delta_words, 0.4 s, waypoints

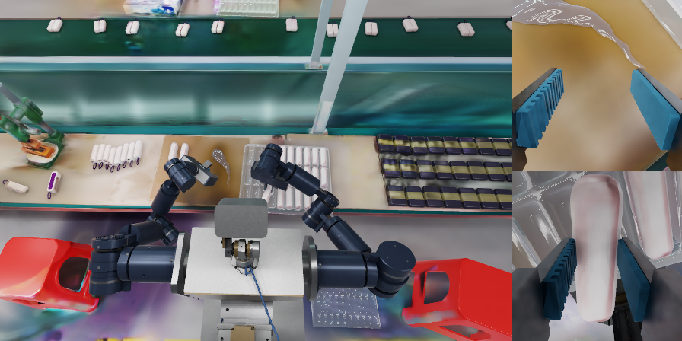R 37 1139 509, -3 100 -4, 91 1 -40, 26. L -226 1137 591, 29 89 36, 75 2 -66, 46. Camera 1243, -2 88 47, 100 2 0

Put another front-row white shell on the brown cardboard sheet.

R left 40 up 1 near 7 tipnear 4 cw 35 tipleft 4 close 21 L right 97 up 15 near 75 tipnear 2 cw 21 tipleft 1 close 1
